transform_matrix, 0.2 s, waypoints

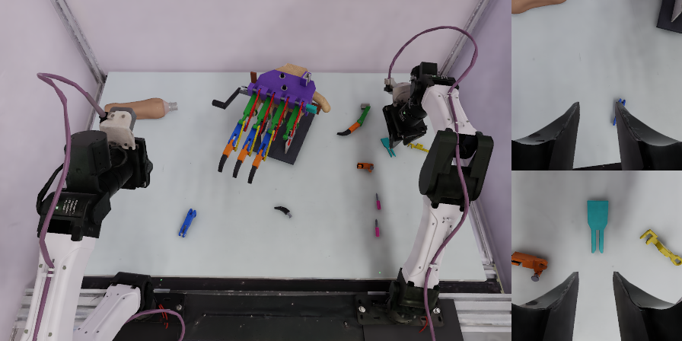R 450 -366 70, 25 7 -97, 26 -97 -1, 35. L 244 283 276, 84 -11 -54, -11 -99 2, 36. Camera -174 18 958, 51 2 -86, 2 -100 -1
right matrix: 0.933 0.261 0.246 0.450 0.250 -0.965 0.074 -0.366 0.257 -0.007 -0.966 0.070; gripper: 0.035
left matrix: 0.538 -0.112 0.836 0.244 -0.041 -0.993 -0.107 0.283 0.842 0.023 -0.539 0.276; gripper: 0.036

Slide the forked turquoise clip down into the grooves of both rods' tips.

right matrix: 0.937 0.259 0.236 0.448 0.249 -0.966 0.072 -0.366 0.247 -0.009 -0.969 0.070; gripper: 0.036
left matrix: 0.539 -0.112 0.835 0.244 -0.041 -0.993 -0.107 0.283 0.842 0.023 -0.540 0.276
